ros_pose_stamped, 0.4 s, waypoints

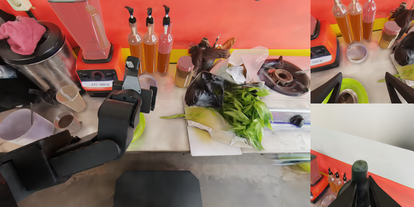R 598 -209 672, 92 34 -19, 36 -93 11, 18. L 478 70 248, 82 -16 -55, -20 -98 -1, 72. Base. Camera 218 25 598, 50 -1 -86, 0 -100 1
right_pose: {position: {x: 0.5977, y: -0.2091, z: 0.6723}, orientation: {x: -0.751, y: -0.177, z: -0.632, w: 0.074}}
right_gripper: {position: 0.0181}
left_pose: {position: {x: 0.4776, y: 0.0698, z: 0.2482}, orientation: {x: 0.877, y: -0.089, z: 0.471, w: 0.042}}
left_gripper: {position: 0.0721}
base: {forward: 0.0000, left: 0.0000, turn_left: 0.000}

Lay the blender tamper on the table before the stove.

right_pose: {position: {x: 0.5609, y: -0.2637, z: 0.5682}, orientation: {x: -0.775, y: -0.329, z: -0.540, w: -0.013}}
right_gripper: {position: 0.0000}
left_pose: {position: {x: 0.4685, y: -0.0161, z: 0.1849}, orientation: {x: 0.780, y: -0.044, z: 0.622, w: 0.052}}
left_gripper: {position: 0.0971}
base: {forward: 0.0000, left: -0.0001, turn_left: -0.004}
